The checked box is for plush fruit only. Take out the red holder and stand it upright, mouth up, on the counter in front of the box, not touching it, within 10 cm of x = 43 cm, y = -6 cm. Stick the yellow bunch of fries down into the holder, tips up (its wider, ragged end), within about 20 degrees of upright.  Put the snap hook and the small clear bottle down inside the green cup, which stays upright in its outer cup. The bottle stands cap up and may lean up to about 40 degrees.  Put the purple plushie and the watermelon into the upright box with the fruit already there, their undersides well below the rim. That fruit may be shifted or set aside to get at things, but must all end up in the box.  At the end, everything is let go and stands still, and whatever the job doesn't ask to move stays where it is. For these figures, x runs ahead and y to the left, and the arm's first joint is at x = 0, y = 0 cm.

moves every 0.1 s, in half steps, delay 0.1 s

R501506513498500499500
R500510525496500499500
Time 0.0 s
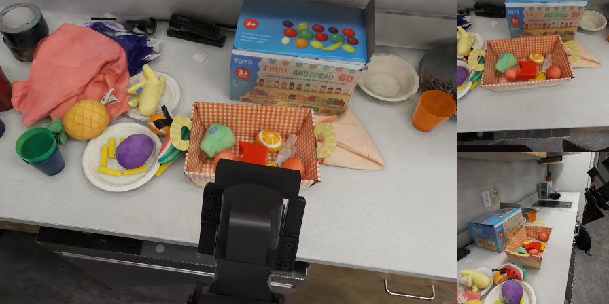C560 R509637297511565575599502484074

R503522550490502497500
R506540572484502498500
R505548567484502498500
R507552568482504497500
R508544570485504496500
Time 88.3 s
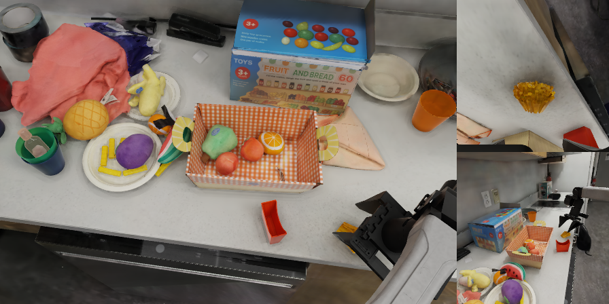C560 R558677314477593529432506427074

R514480493502504494500
R514480495503504495500
R511480497503502495500
R507482498
R504490501
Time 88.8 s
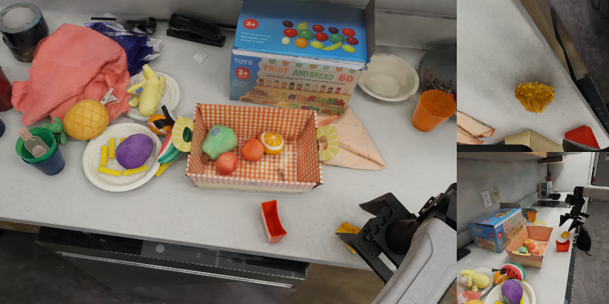C560 R560676314478593531430507429074

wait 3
R503506497
R506510493500496500500
R512524485501492504500
R521534476502490507500
R524548473502488509500
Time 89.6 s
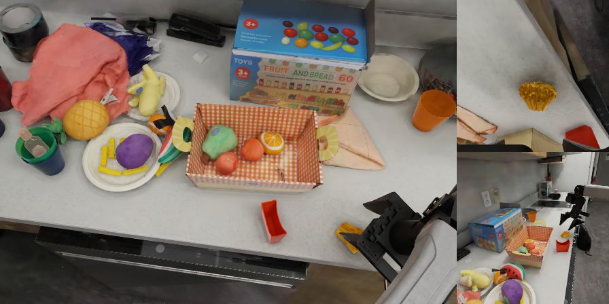C560 R561675313479592532431510428074

R521560476501486511500
R507560487499488512500
R500570494496490515500
R497570497496492515500
R496564499496494515500
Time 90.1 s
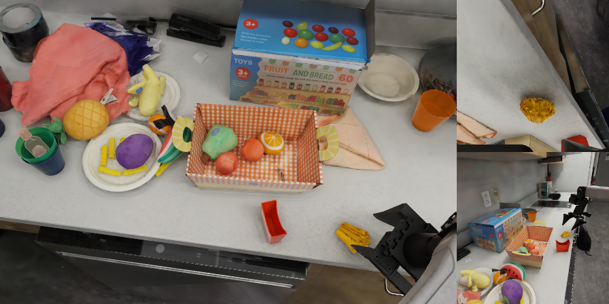C560 R566677309478592533434511425074

R497566495494496515500
R497570495492496516500
R497570495492496516500
R499572498492496514500
R499566498493498513500
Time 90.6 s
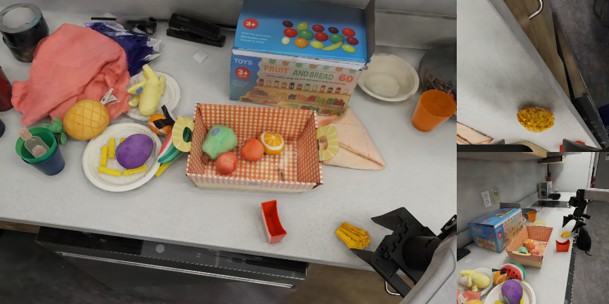C560 R566681308475592531435508424074

R499558498493498513500
R497558497493498513500
R501560498493498513500
R499554498493498511500
R499550498495498511500
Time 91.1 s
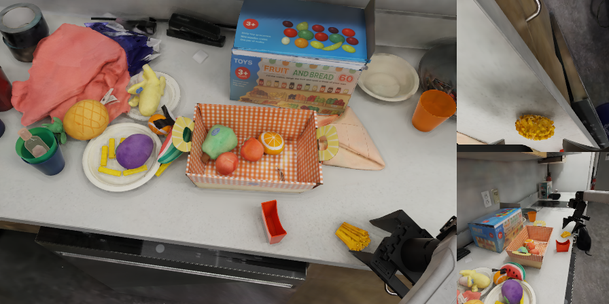C560 R566684308474592530435506424074

R499546498496498509500
R499546498496498509500
R497546497496498509500
R496542499496498509500
R494528498496500507500
